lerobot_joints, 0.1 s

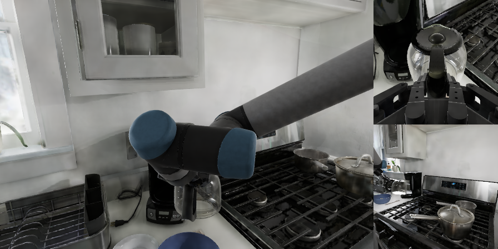R joints -135 -64 92 -121 -136 85, 484 426 221, 54 -48 -69, -66 -75 1, 27. Camera 28 647 497, 88 -42 -21, -44 -90 -4
{"j1.pos": -134.7, "j2.pos": -63.9, "j3.pos": 91.9, "j4.pos": -121.3, "j5.pos": -136.0, "j6.pos": 85.2, "grip.pos": 32}

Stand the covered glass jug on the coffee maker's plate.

{"j1.pos": -134.9, "j2.pos": -60.8, "j3.pos": 89.5, "j4.pos": -122.3, "j5.pos": -137.6, "j6.pos": 84.8, "grip.pos": 0}
